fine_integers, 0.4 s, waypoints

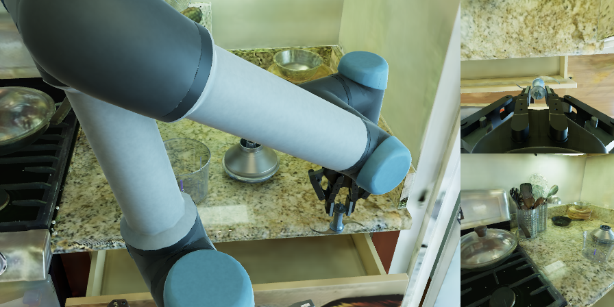R 267 -248 117, 0 0 -100, -1 -100 0, 25. Camera -421 -6 763, 80 -4 -60, -5 -100 0
26696,-24755,11653,31401,-100,46,2540

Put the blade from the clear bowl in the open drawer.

28287,-26115,-391,31414,-93,19,6
